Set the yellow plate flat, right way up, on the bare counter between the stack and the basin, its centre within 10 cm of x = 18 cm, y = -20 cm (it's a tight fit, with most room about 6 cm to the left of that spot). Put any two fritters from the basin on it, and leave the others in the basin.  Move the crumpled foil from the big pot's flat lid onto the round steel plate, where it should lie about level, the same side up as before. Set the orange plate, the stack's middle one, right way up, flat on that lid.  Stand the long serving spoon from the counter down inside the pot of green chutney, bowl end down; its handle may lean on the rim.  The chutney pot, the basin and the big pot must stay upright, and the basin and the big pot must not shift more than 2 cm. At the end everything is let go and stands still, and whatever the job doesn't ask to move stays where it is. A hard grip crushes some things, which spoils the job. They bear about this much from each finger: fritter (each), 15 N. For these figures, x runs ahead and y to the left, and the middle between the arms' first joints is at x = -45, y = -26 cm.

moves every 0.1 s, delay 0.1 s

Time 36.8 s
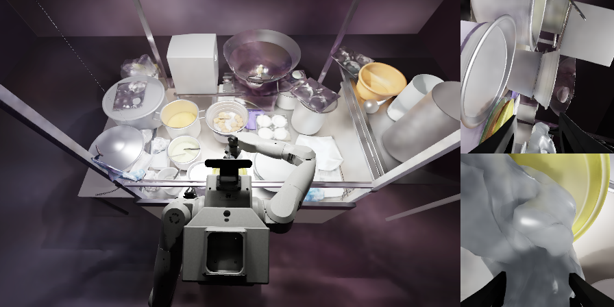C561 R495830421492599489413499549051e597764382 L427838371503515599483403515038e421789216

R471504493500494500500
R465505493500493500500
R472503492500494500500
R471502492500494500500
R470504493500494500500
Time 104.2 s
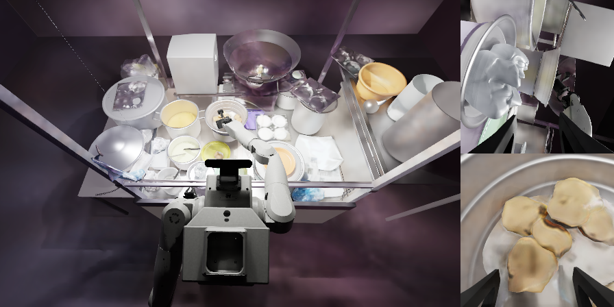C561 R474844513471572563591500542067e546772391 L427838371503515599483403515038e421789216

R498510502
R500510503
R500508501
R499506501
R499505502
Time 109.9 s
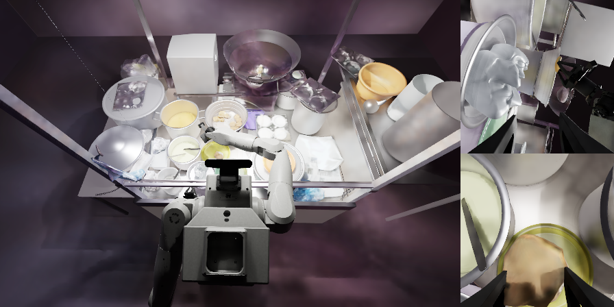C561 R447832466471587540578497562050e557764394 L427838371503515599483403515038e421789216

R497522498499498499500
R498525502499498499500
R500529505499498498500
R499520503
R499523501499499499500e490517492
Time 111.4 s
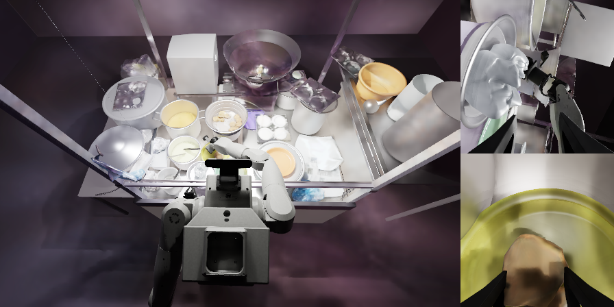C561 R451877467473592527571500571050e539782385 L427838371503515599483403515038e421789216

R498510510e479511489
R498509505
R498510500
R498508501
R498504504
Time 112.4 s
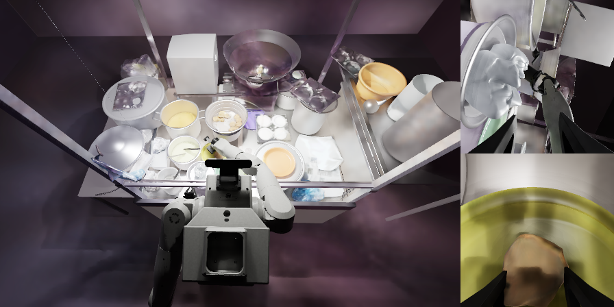C561 R452885471473592527570500571050e527787379 L427838371503515599483403515038e421789216

R497499501
R497498502
R497498501
R498498501
R498498501
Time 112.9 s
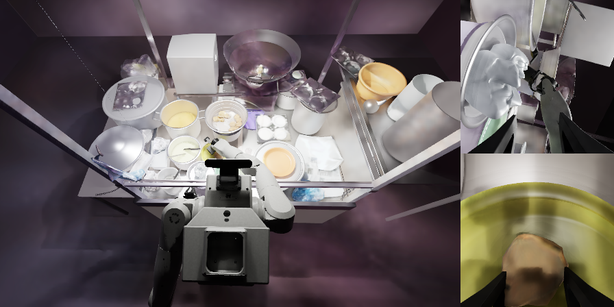C561 R452886471473593527571500571050e526788379 L427838371503515599483403515038e421789216

R499498501
R499498501
hold
R501499502
R501499502
R501499502
hold
R500500501500500500519
R500500500500500500519
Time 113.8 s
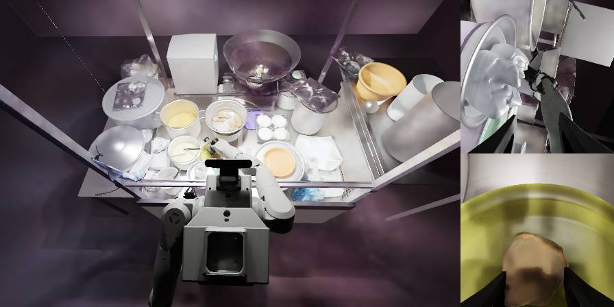C561 R451886470473592527570500571053e526788379 L427838371503515599483403515038e421789216

R500500500500500500512
hold
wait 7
R500494499
R501487498
R503478496
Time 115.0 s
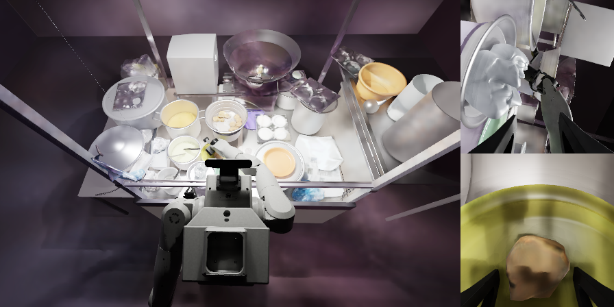C561 R450885469473592527570500572068e528788379 L427838371503515599483403515038e421789216

R508472499
R510466488
R507463473502501499500
R511457466
R518455465e559495503
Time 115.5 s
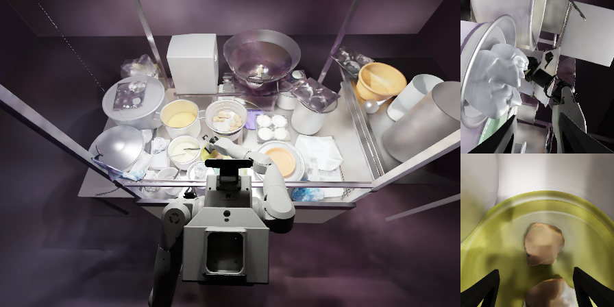C561 R451868464474592529571498571068e546787382 L427838371503515599483403515038e421789216

R528452474e558484508
R534445489499499500500
R524458508
R512481510e513487507
R502499502e502494504
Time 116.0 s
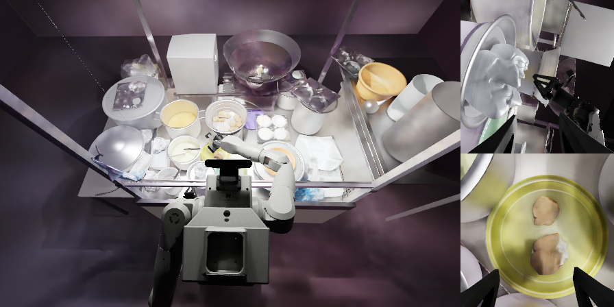C561 R461848456473592528571499571068e567783383 L427838371503515599483403515038e421789216

R497505492
R497501497
R497498499
R498499499
hold
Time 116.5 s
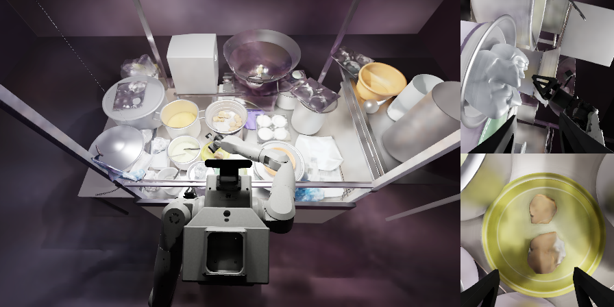C561 R461849455473592528570499571068e567782384 L427838371503515599483403515038e421789216

hold
hold
hold
hold
hold
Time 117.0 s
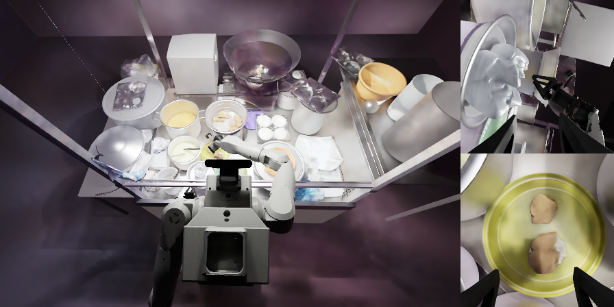C561 R461849455473592528570499571068e567782384 L427838371503515599483403515038e421789216

hold
hold
hold
hold
hold
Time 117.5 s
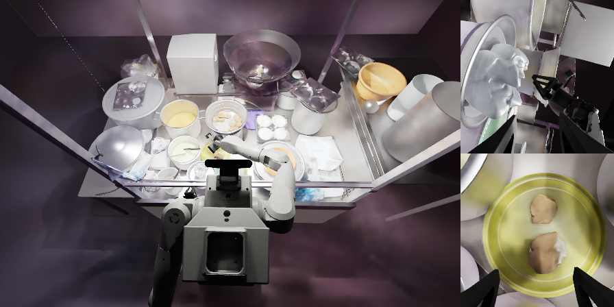C561 R461849455473592528570499571068e567782384 L427838371503515599483403515038e421789216

hold
hold
hold
hold
hold
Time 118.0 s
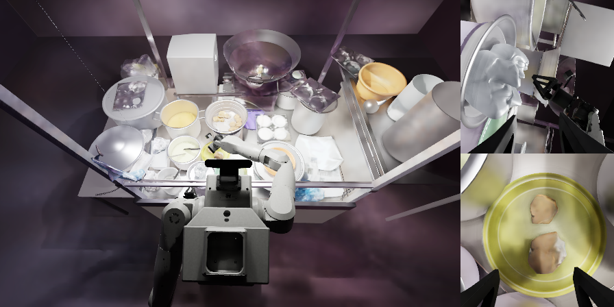C561 R461849455473592528570499571068e567782384 L427838371503515599483403515038e421789216

done
